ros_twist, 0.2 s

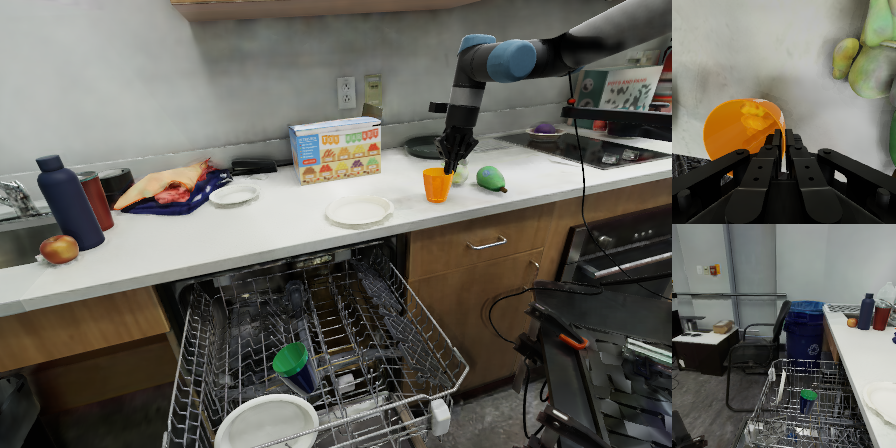R 528 -426 86, 11 12 -99, -70 -70 -16, 4. Camera 444 457 366, 39 -80 -45, -91 -41 -7

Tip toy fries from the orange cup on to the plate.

twist: {linear: {x: 0.035, y: 0.022, z: 0.140}, angular: {x: -0.07, y: -0.02, z: 0.06}}
gripper: {position: 0.000}
